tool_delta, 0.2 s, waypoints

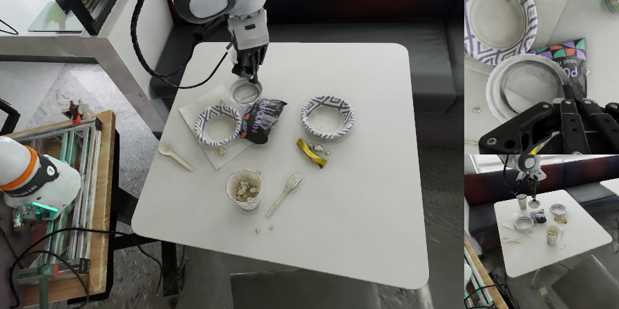R -41 568 524, -2 100 -3, 59 3 81, 3. Camera 733, -15 88 46, 99 17 0

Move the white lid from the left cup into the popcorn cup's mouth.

R483460496497500489498
